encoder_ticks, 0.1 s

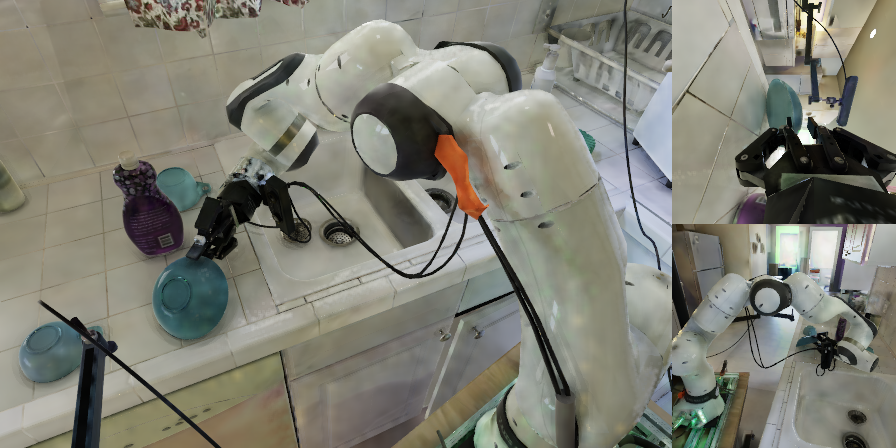R joints 8 42 -4 -93 66 74 -50, 509 297 92, -54 83 -13, -8 11 99, 33. Camera -20 378 659, 58 -41 -71, -58 -81 0
2138,2520,2000,994,2801,2895,1483,33

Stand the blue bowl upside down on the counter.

2197,2451,1968,946,2738,3007,1496,59
